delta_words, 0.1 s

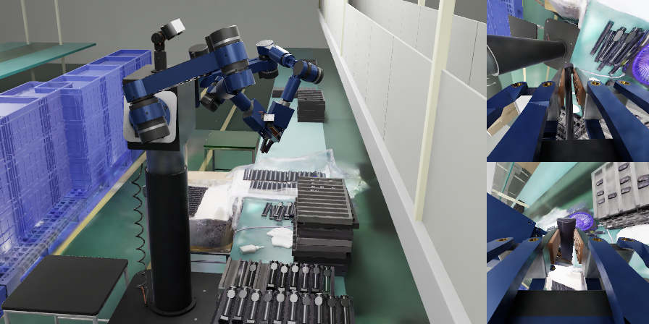R 117 566 1828, 55 69 47, -11 62 -78, 20. L 83 635 1892, -39 91 -12, 89 41 20, 11. Camera 928, 0 34 94, 100 0 0

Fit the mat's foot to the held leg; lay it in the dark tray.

R left 2 up 1 away 1 tipaway 0 close 20 L right 2 up 3 near 3 tipaway 0 close 6
